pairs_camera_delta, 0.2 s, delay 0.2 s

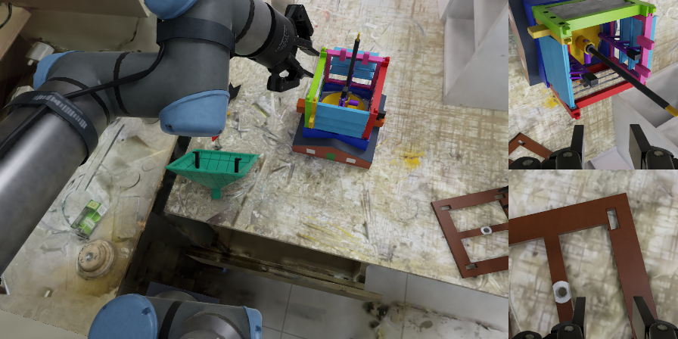R 573 65 749, -25 42 87, 3 -90 44, 33. L 97 -189 593, 59 2 80, 25 -96 -16, 33. Camera 885, -13 -40 -91

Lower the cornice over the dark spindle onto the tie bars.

R: position x=+18 y=+19 z=+4 rotation rx=+0.5 ry=-1.8 rz=-4.2 grip=-1 | L: position x=-6 y=+1 z=-14 rotation rx=+3.3 ry=-1.3 rz=+0.1 grip=+1
